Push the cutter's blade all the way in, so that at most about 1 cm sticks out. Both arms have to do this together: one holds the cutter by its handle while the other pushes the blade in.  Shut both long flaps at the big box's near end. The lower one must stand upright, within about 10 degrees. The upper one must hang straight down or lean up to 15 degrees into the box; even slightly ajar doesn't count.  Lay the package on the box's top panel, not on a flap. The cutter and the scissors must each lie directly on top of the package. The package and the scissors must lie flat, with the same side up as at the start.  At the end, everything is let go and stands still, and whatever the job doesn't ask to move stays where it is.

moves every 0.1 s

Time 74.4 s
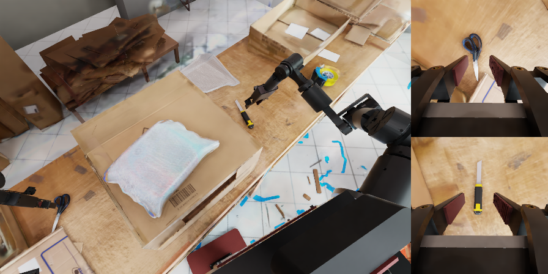C559 R564744441488595530592499539060e637677366 L329749306502599513599500487044e368663226

R498503500 L498502502500501500500
R498503501 L498501501
R498502501501501501500 L498501501
R498502501 L498501501
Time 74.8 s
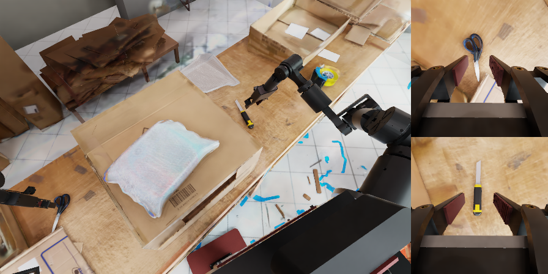C559 R564745442488594531592499539060e637678366 L328749307502599513599499487044e368663227

R498502500 L498501501501501500500
R499502500 L498501501
R499502500 L499502500
R498503500 L499502501
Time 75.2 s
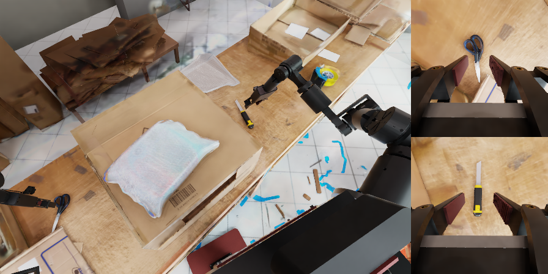C559 R564746442488594531592499539060e637678366 L328750307502599514599500485044e368663227

R498503501 L498501501
R498502501 L498501501500501501500
R499502500 L498501501
R499502500 L499502500
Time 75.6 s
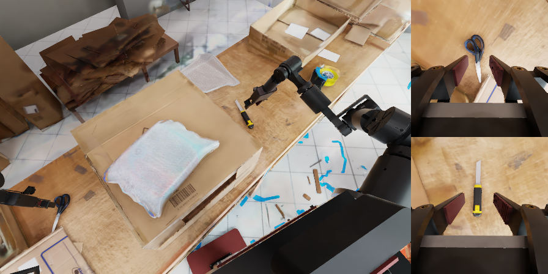C559 R564747442488594531592499539060e636678366 L327750308502599514599500485044e368663227

R498502500 L499501500
R498501500
hold
hold
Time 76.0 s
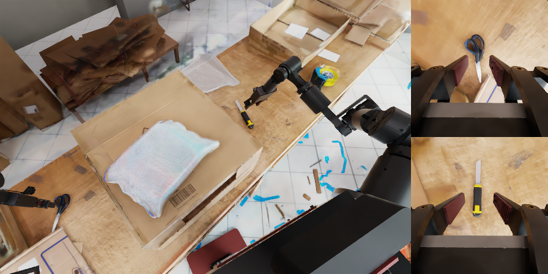C559 R564747442488594531592499539060e636678366 L327750307502599514599500485044e368663227

hold
hold
hold
hold
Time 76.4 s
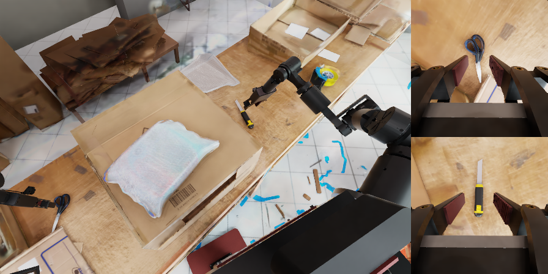C559 R563748442487594531592500539060e637678365 L327750307502599514599500485044e368663227

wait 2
R500506498 L500506500499501500500
R501511497 L500512500498502500500
R501514496500501500500 L499513499497501500500
R501514497 L499513499497501500500
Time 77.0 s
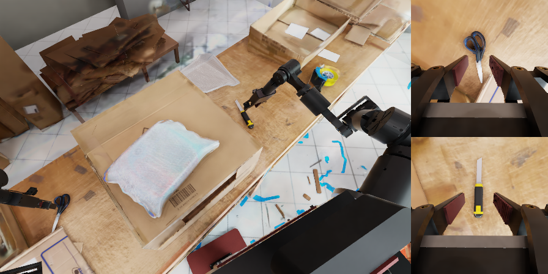C559 R563751441487594531593500538060e637679364 L326755307502599511599500483044e369663230

R501515496 L499514500497501501500
R501515496 L500514500497501501500
R501515496 L500514500
R501509498500501500500 L500508500499500500500
